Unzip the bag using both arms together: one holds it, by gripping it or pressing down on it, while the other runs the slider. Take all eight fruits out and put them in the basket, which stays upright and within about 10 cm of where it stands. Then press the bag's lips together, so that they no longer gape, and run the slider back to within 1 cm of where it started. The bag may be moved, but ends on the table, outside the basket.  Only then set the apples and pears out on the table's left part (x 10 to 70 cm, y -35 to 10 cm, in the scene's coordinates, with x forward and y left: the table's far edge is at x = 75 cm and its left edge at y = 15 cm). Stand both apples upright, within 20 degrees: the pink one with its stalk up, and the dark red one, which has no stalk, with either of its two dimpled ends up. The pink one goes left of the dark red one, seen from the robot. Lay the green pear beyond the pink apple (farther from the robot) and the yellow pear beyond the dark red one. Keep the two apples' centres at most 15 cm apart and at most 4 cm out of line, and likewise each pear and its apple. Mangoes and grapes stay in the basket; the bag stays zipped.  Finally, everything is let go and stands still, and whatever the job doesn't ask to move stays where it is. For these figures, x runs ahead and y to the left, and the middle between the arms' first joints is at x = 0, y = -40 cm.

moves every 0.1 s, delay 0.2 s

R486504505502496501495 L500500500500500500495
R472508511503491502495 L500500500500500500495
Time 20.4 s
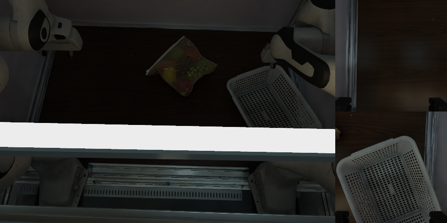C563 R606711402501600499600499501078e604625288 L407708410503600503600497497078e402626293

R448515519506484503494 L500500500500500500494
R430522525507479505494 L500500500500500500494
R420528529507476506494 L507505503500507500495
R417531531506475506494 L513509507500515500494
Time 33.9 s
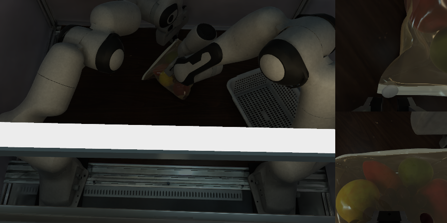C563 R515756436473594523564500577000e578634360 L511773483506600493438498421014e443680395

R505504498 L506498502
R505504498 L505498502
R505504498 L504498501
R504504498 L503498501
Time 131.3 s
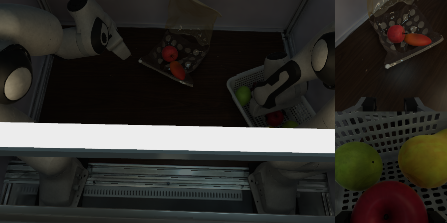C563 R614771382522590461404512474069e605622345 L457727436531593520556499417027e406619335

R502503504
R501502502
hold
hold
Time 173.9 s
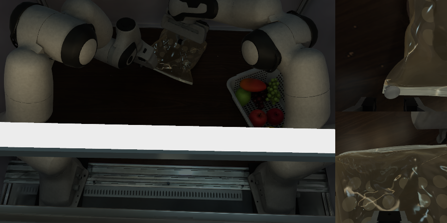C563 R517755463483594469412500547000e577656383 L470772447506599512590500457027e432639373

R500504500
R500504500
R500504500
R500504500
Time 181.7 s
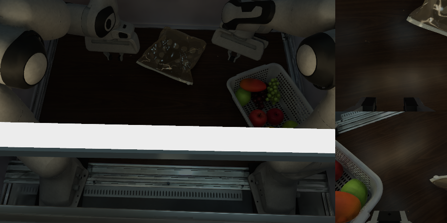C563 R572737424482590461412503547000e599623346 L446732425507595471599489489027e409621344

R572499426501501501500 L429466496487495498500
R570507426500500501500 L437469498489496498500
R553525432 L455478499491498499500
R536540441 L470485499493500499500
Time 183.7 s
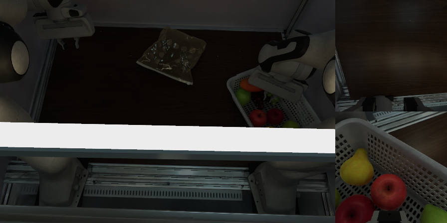C563 R601752390479590461412500547000e606619328 L414718425511588454599487500027e401620341

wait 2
R500501501499500500540
R500501501499500500540
R500501501499500500540
R500501501499500500540
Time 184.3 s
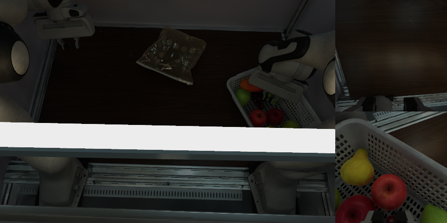C563 R601752390479590461412500547032e606619328 L414718425511588454599487500027e401620341

R500501501499500500531
R500501501499500500517
hold
hold
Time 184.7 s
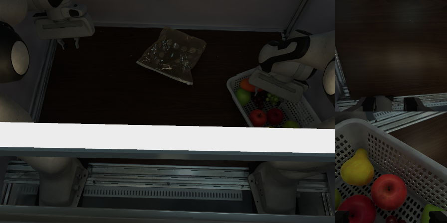C563 R601752390479590461412500547078e606619328 L414718425511588454599487500027e401620341

hold
hold
hold
hold
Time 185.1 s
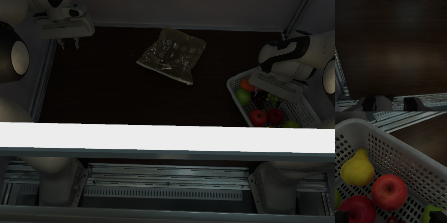C563 R601752390479589460412501547078e606619329 L414718425511588454599487500027e401620341

R498504498499500499500
R497509494499501498500
R496513492500501497500
R495517491500501496500
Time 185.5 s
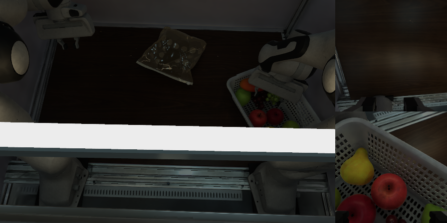C563 R601753390479589460412501547078e606619330 L414718425511588454599487500027e401620341

R494519490501501495500
R494520489501501495500
R493522487502501495500
R492525486502501496500
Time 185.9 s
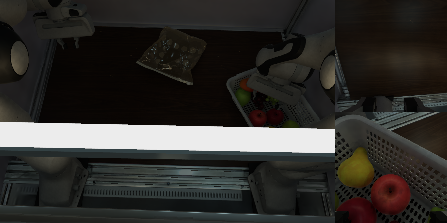C563 R601757388481589459412504548078e605619333 L414718425511588454599487500027e401620341

R492528485502501497500
R491529485
R490529486
R490528487
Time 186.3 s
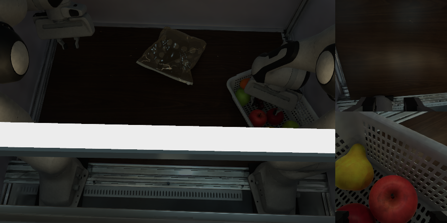C563 R600764385485590459412507547078e605621338 L414718425511588454599487500027e401620341

R491520490
R493513493
R494507496
R496504499503500501500
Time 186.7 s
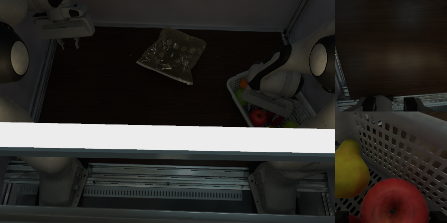C563 R598770382485589458413508548078e604622344 L414718425511588454599487500027e401620341

R497504499503500501500
R497504499503500501500
R497504498
R498503499
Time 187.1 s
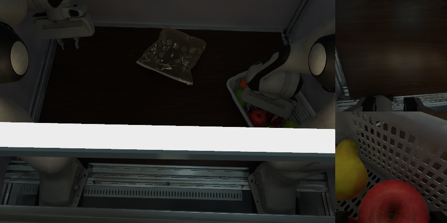C563 R598770382485590458413508549078e603622344 L414718425511588454599487500027e401620341

R499503499
R500503500
R500503500
R500502500
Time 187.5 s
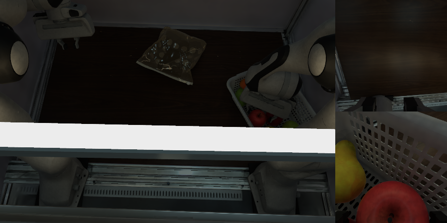C563 R597770381484590459413507549078e603622344 L414718425511588454599487500027e401620341

R500502500
R500502500
R500502500
R500502500
R500502500
R500502500
R500502500502500501495
R500502500502500501495
R500502500502500501494
R500501499500500500494
R500500499500500500494
R500500500500500500494
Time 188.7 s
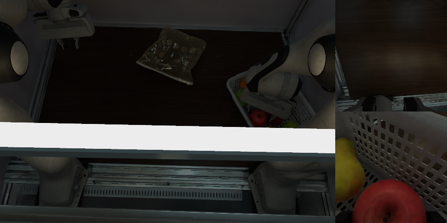C563 R597771381484590460413506549067e603622344 L414718425511588454599487500027e401620341

R500500500500500500495
R500500500500500500495
R500500500500500500507
hold
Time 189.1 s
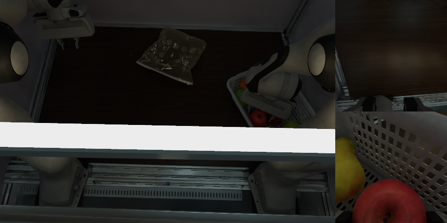C563 R597771381484590460413506548066e603622344 L414718425511588454599487500027e401620341

R501484503
R502468507
R499443511500504500500
R497421515500507499500
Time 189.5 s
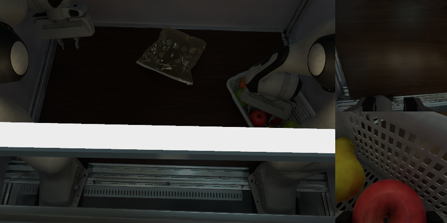C563 R597770382484590460413506548066e604621341 L414718425511588454599487500027e401620341

R487407516500512499500
R479402514501515498500
R458422506501520497500
R437444498500524497500
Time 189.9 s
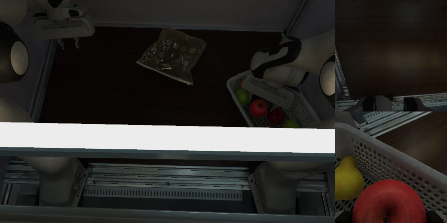C563 R593749388478589461417504556066e605619325 L414718425511588454599487500027e401620341

R420468490499526497500
R413484485498526497500
R413493484498526497500
R415496484498527497500
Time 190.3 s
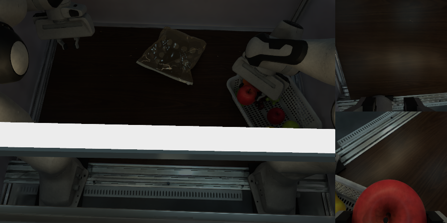C563 R571736389470590469433504575066e605619311 L414718425511588454599487500027e401620341

R416497483499527497500
R416498483499527497500
R415499481498528498500
R413499480498529499500
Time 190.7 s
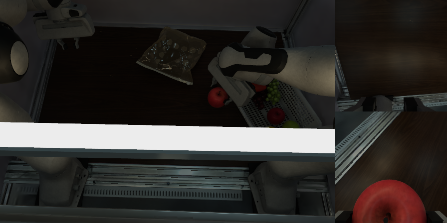C563 R544735385463590478455504589066e603619311 L414718425511588454599487500027e401620341

R412499481498530499500
R410499483498529499500
R408499486497529500500
R405499488497529501500
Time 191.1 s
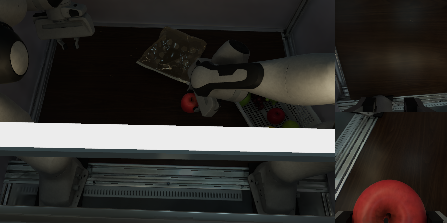C563 R519735378459591490482503598066e598619315 L414718425511588454599487500027e401620341

R405500491497528501500
R430501496497520501500
R436502499497518501500
R450501502497514501500
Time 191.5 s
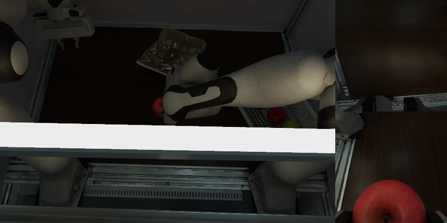C563 R493735374458591500509504600066e588620324 L414718425511588454599487500027e401620341

R448501501498515501500
R451502499498514501500
R444503497499516501500
R450503498499515501500
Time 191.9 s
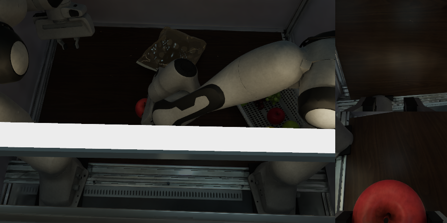C563 R480736373458591505523505597066e580623333 L414718425511588454599487500027e401620341

R445521500499516501500
R440539502500516501500
R444559506500515500500
R449572509500513500500
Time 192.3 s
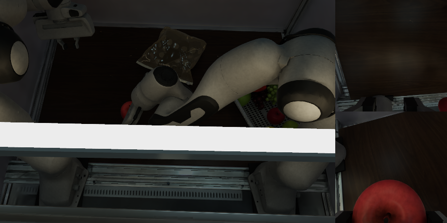C563 R467741371459591510537506593066e569629337 L414718425511588454599487500027e401620341

R458567512501510500500
R465557514501507501500
R472539514502505502500
R476525513501503502500
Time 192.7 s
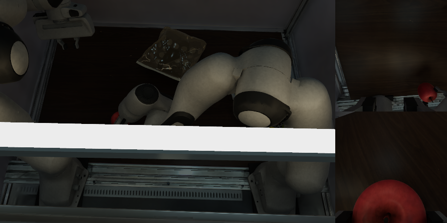C563 R457763371462591514546506588066e552641340 L414718425511588454599487500027e401620341

R481514511501502502500
R483508509
R486501508
R488497507
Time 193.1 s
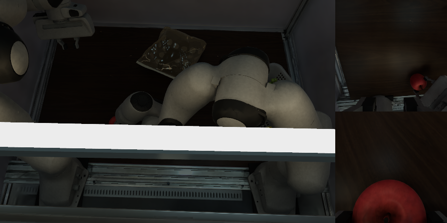C563 R453772373462591515548506588066e544649341 L414718425511588454599487500027e401620341

R490495506
R491495506
R492495505
R492495505
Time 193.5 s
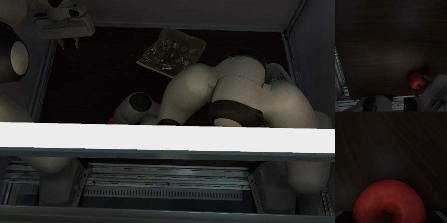C563 R452773373461591515548506588066e543650341 L414718425511588454599487500027e401620341

R493495505
R495496504
R498497502
hold
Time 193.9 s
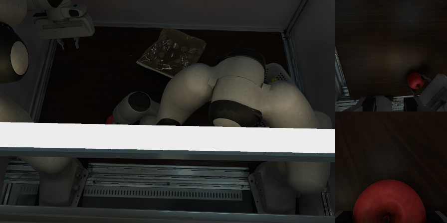C563 R451772375460590516548506587066e543651341 L414718425511588454599487500027e401620341

hold
hold
hold
hold
